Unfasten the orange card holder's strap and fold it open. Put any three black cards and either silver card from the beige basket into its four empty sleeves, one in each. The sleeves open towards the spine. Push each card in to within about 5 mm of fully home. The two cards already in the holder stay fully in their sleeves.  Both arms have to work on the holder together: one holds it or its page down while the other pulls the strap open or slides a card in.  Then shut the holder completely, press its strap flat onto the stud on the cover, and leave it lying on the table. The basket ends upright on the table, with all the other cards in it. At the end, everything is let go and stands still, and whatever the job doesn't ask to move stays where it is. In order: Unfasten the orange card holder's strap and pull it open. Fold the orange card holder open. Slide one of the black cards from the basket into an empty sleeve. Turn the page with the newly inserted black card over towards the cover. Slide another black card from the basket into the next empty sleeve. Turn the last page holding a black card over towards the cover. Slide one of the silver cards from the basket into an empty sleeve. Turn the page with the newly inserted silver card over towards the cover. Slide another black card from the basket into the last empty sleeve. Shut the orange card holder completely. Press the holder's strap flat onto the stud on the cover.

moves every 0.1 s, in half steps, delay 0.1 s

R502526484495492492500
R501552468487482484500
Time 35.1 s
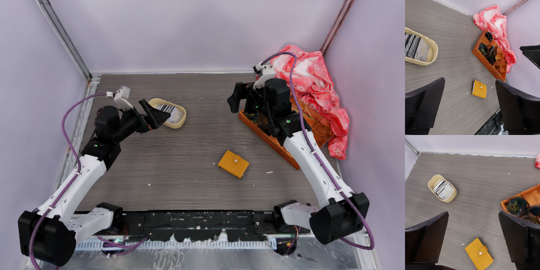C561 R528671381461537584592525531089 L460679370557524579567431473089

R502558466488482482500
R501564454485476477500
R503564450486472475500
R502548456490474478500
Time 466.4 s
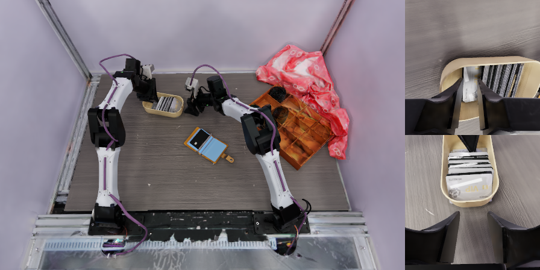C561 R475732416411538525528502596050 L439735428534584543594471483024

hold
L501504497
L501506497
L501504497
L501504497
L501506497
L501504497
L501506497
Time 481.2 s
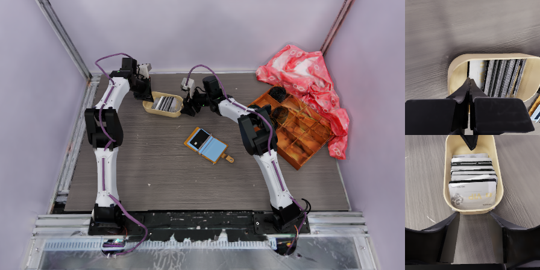C561 R471732416411538525528502596050 L436734428533584544595472483000

L519502497503506512500
L521500496504506514500
L517506496503504512500
L509508496503504508500
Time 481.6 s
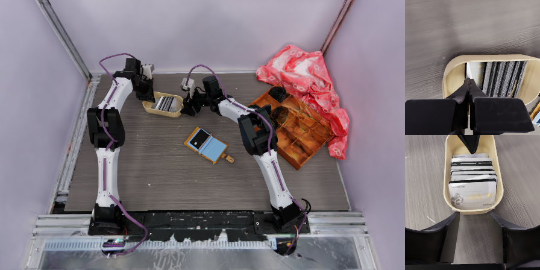C561 R471732416411538525528502596050 L438736427529585543595476482000

L503506501503504505500
L499506503505504504500
L499510503503504505500
L500514500
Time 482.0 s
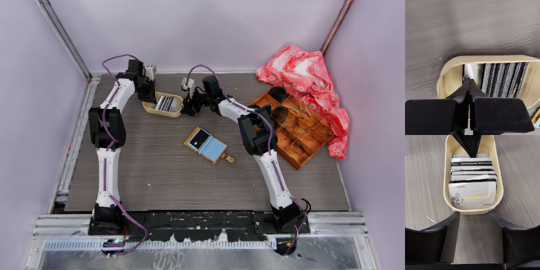C561 R471732416411538525528502596050 L439737427529585544596477481000

L500518500
L499522498
L500524496
L500528493
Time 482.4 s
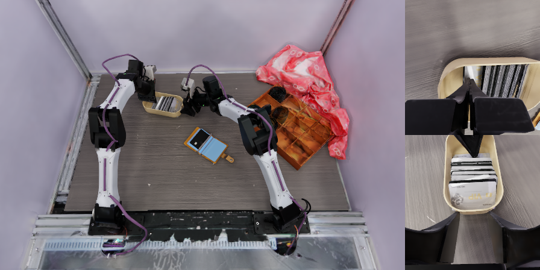C561 R471732416411538525528502596050 L439737428529584546596478481000

L499528491496504505500
L499526491496502505500
L500528488496504505500
L498528489496502505500
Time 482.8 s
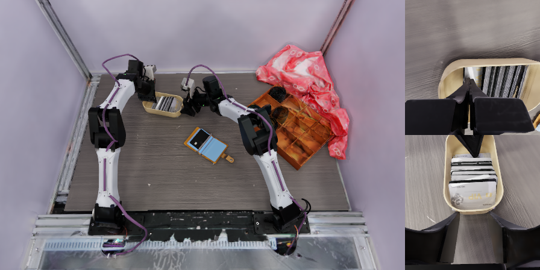C561 R471732416411538525528502596050 L439737429529583547596478481000

L500526488495504503500
L498526489493502504500
L500526488493502504500
L499526491493502504500
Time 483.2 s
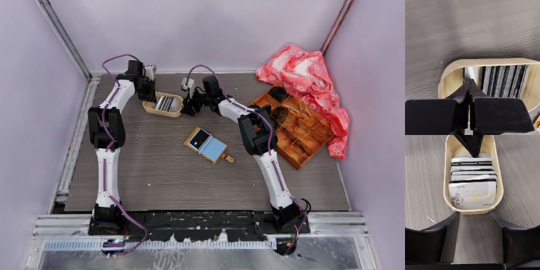C561 R471732416411538525528502596050 L439737429529583547595478480000

L501524490492502503500
L501524490492502503500
L501522490494500502500
L501522490494500502500
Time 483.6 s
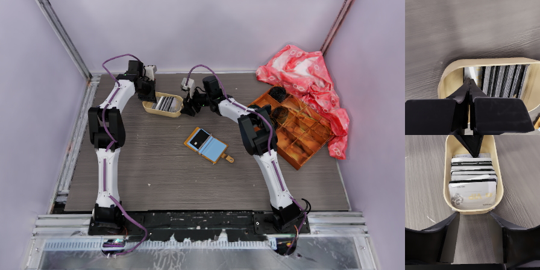C561 R471732416411538525528502596050 L439737429529583547595479479000

L501522490494500502500
L501524490493500500500
L499522491493500500500
L501522490493500500500
L501522490493500500500
L501522490493500500500
L498522489493500500500
L495522492493498500500
L493522493493500500500
L490522492493500500500
L488522493493500500500
L487522494493498500500
L484522494493498500500
L482522495493498500500
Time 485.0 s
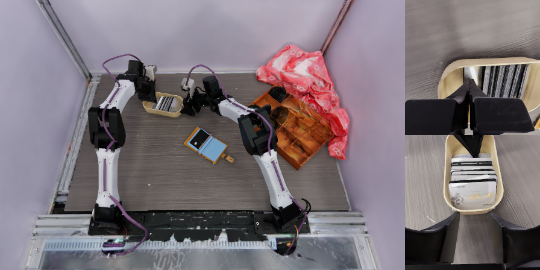C561 R471732416411538525528502596050 L439737429529583547595479477000

L482522495493498500500
L482522495493498500500
L482522495493498500500
L482522495493498500500
L482522495493498500500
L482522495493498500500
L482522495491498501500
L482522495493498500500
L485522495493498500500
L485522495494498502500
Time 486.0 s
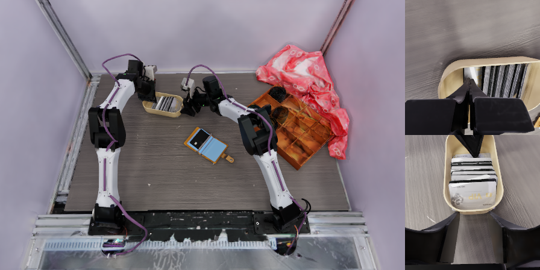C561 R471732416411538525528502596050 L439737429531583546595478477000

L485522495495496503500
L485522495495496503500
L485520495495496503500
L485522495495496503500
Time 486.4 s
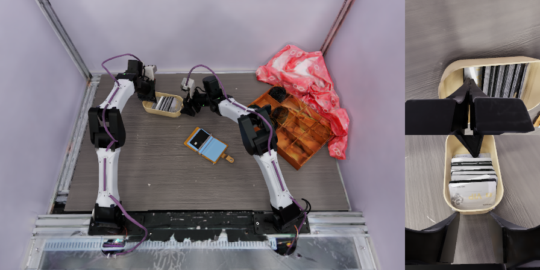C561 R471732416411538525528502596050 L439737429531583546595478477000

L485522495495496503500
L485520495495496503500
L485520495495496503500
L485520495495496503500
L485520495495496503500
L483518496495496503500
L484516498495496503500
L484514498495496503500
L483512499495496503500
L484510501498496504500
L484510501
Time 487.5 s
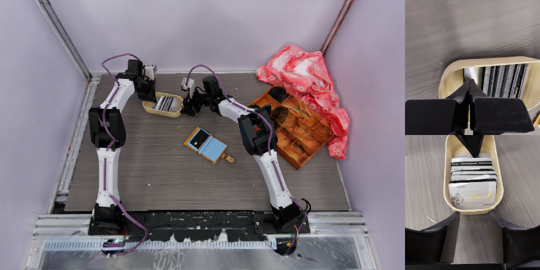C561 R471732416411538525528502596050 L439737429531584545595477477000

L484510501
L484510501
L484510501
L484510501
L484510501
L484510501
L484510501
L484510501
L484510501
L484510501
L484510501
L484510501
L484508501
L484506501
L484504501
L484504501
L484502501
L486500500
L486500500
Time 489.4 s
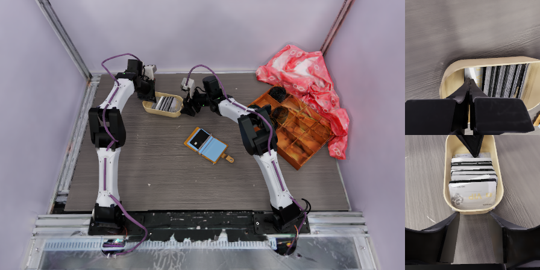C561 R471732416411538525528502596050 L438737429531584545595477477000

L487502499
L488502500
L490502499
L490500499
L490500499
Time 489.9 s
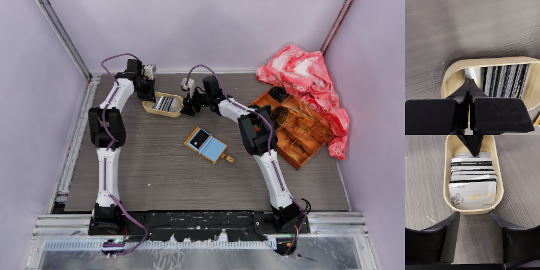C561 R471732416411538525528502596050 L438737429531584545595478478000

L490500499
L492502498
L496502498
hold
